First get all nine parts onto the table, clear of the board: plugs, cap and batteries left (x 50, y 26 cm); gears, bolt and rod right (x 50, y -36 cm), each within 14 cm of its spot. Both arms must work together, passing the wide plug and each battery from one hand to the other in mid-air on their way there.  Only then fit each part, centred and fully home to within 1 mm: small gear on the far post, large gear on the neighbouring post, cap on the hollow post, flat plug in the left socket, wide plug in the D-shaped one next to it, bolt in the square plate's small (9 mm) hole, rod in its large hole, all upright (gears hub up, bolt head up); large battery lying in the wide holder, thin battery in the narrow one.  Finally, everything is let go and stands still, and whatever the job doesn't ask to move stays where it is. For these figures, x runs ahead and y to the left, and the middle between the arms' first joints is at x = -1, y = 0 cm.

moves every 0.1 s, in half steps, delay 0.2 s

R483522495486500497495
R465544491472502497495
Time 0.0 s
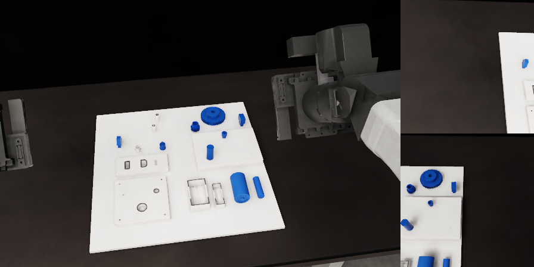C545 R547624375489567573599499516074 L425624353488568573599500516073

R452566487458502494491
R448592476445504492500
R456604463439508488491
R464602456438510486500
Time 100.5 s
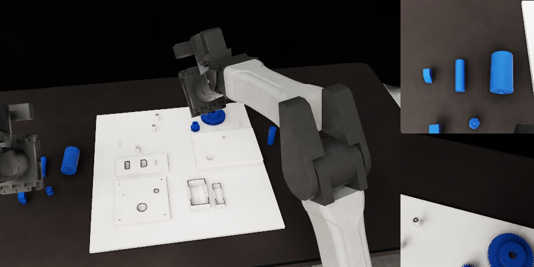C545 R502657423471571564591500541028 L421658367487573567599502517029

R497546506493500497500 L478498490514490501500
R497538506494500497500 L480482510520492504500
R497530506 L482476519522494504500
R496524509 L484478521520494504500
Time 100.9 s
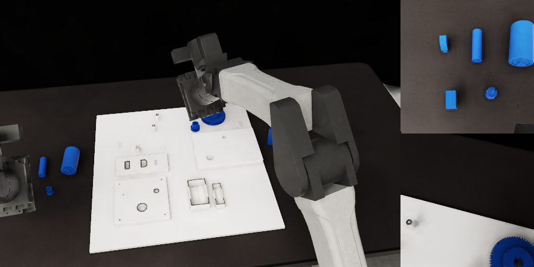C545 R501663425472573562591500541028 L418663358485577562598502521029

R496524509 L483482517518494503500
R494522511 L484482517516494503500
R493520513 L485482515516496503500
R495518515 L486480518516496503500
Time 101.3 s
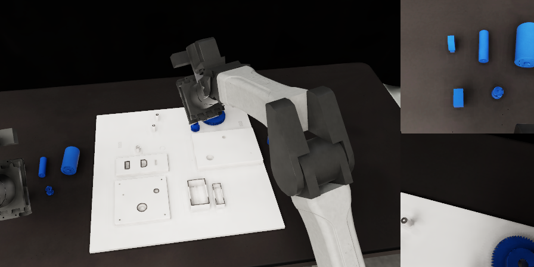C545 R501666425472574561591500541028 L416663357483575564597502524029

R496514511 L488480520516496503500
R497510507 L492480523516498503500
R497506507 L493480525516498503500
R499504508 L495480526514498503500
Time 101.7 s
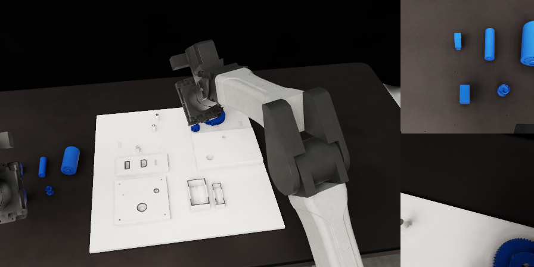C545 R500669426472575561591500541028 L415664355481574565597502525029

R499504508 L495480526514498503500
R499504508 L495480526514498503500
R497504507 L494482523512498502500
R497502506 L497486518508500501500
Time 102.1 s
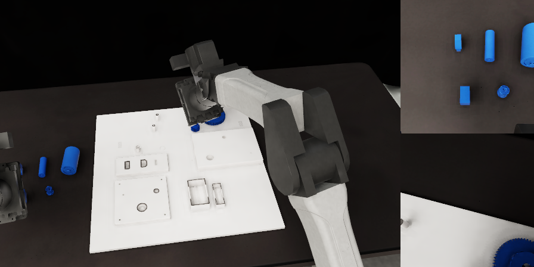C545 R500669426472575561591500541028 L415663356481573566597502525029

R499500506 L498490510
R499498504 L499494506
L499496504
L499496504
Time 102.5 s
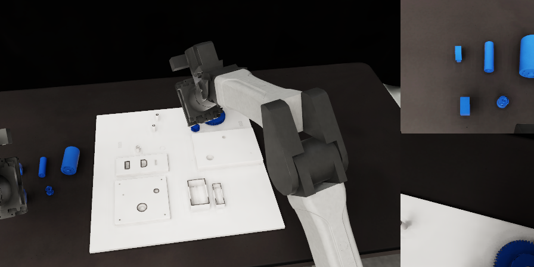C545 R500669427472574561591500541028 L414662358480570569597502526029

L500496502
L500496502
L500496502
L500496502
L500496502
L500496502
L500496502
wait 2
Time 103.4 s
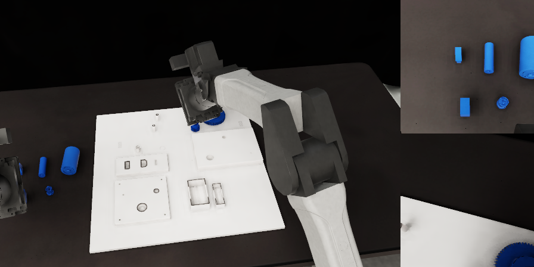C545 R500669427472574561591500541028 L414662358480569569597502526029

R502500500500500500472
R502500500500500500472
R502500500500500500486
R502500500500500500488
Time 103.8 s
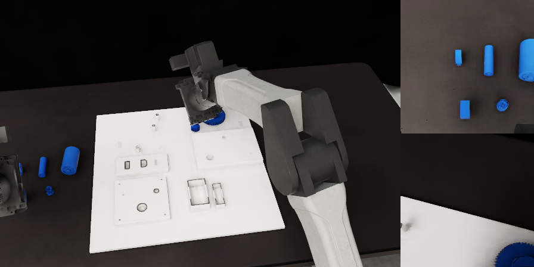C545 R500669427472574561591500541013 L414661359480569570597502526029

R500500500500500500488
R500500500500500500488 L500504498
L502504498
hold
R500494500
R500488500
R500472500
R500458500
R513422498498504500490
R525400495496508497490
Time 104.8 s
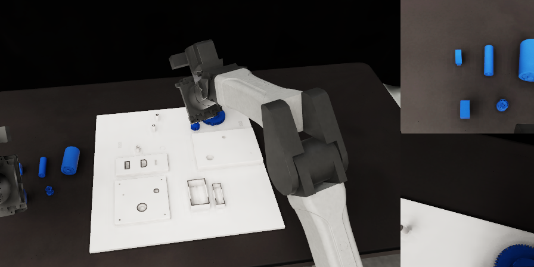C545 R500669428472573562591500541013 L414661359480569570597502526029

R556420492493512497490
R585450492491518496490
R606482488487520495490
R618486488489522496490
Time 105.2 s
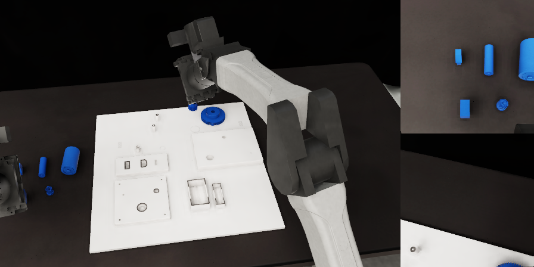C545 R499655431471570565592500540013 L414661359480569569597502526029

R614480487493522497490
R598468486496518499490
R591458493500516500490
R591456495502516500490
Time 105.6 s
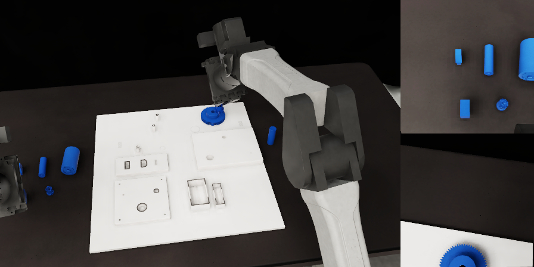C545 R516659433479574564595500530013 L414661359480569569597502526029

R590458497504516501490
R594466498504518501490
R593472501504518501490
R586472506506516501490
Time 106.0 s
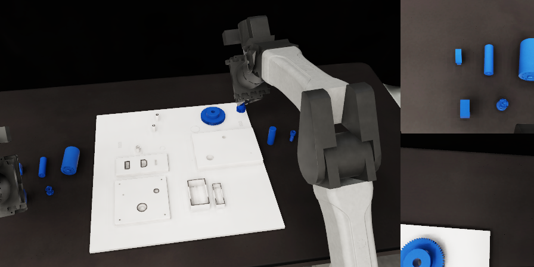C545 R530660434486575564598500522013 L414661359480569569597502526029

R562488506508512501490
R540504504508506501490
R521514498508504501490
R514508501508502500490
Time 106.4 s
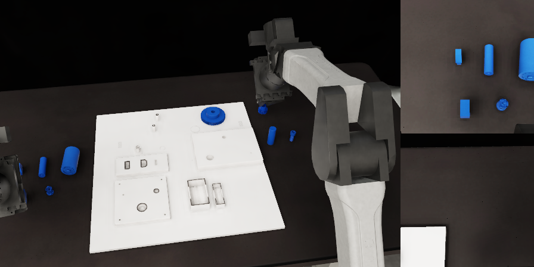C545 R543663435491576564599500513013 L414661359480569569597502526029

R511500506510502500490
R511492508510502500490
R511494506508502501490
R510500502506502501490
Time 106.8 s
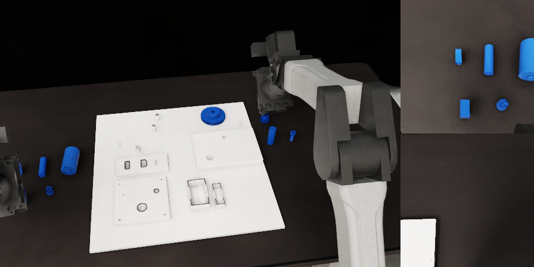C545 R544668434492576565599500512013 L414661359480569569597502526029

R511504498
R511508496
R511510496
R511506496
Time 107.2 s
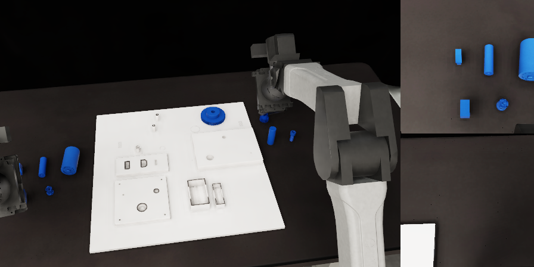C545 R544670435492574566599500512013 L414661359480569569597502526029

R511504496
R511502494
R511502494
R511502494
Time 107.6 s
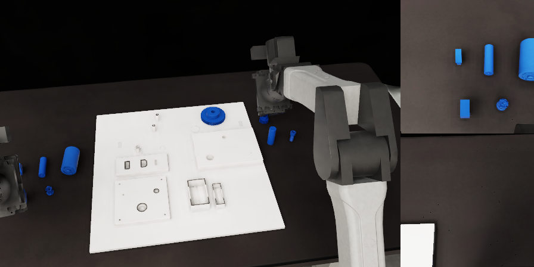C545 R544671436491574567599500512013 L414661359480569569597502526029

R512502492
R512500492
R510498492
R508500489
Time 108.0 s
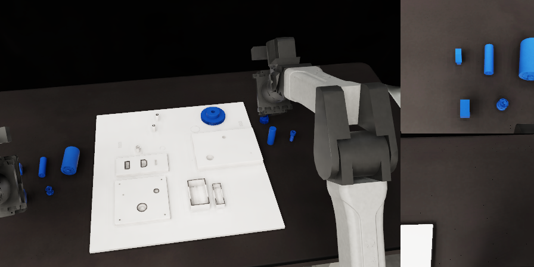C545 R544671436492573568599500512013 L414661359480569569597502526029

R506500489
R506500489
R504500491
R502500490
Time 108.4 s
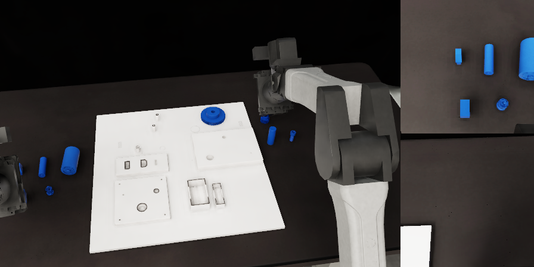C545 R544671436491572568599501512013 L414661359480569569597502526029

R500500492
R500500492
R500500492
R499500494
R499500496
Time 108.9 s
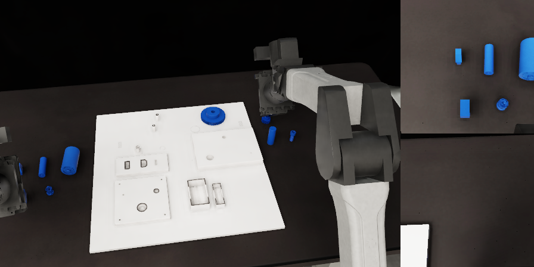C545 R545671436492573568599501511013 L414661359480569569597502526029

hold
hold
hold
hold
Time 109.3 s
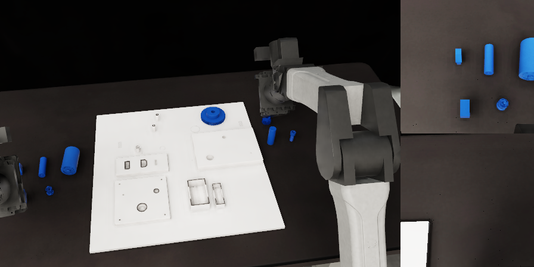C545 R545671435492574567599501511013 L414661359480569569597502526029

R500500502500500500517
R500500502500500500517
R500500502500500500516
R498494510
R498480510508500501500
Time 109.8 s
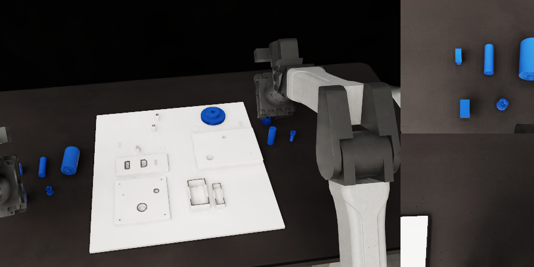C545 R546672434492575565599501511030 L414661359480569569597502526029

R499468506508500501500
R500454498508500501500
R502438490508500501500
R501422482508500501500
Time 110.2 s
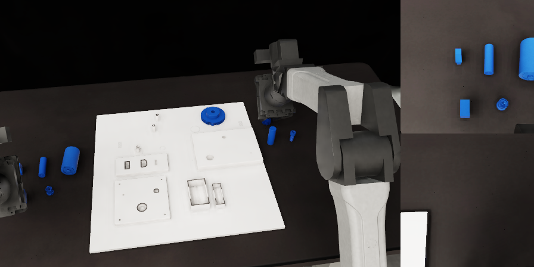C545 R546672433492576564599501511029 L414661359480569569597502526029

R502414478508500501500
R484406479510494502500
R468404478508490501500
R432438473510484502508
